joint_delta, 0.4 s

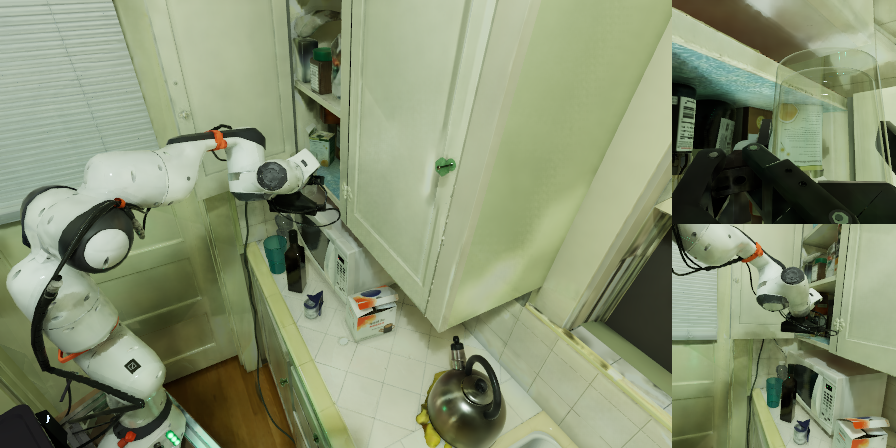R joints 3 -7 -1 -120 70 157 -82, 682 55 427, 76 40 -50, -47 88 0, 77. Camera -77 -654 1006, 64 49 -59, 61 -79 1

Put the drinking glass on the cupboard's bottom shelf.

R522618524630401589649460
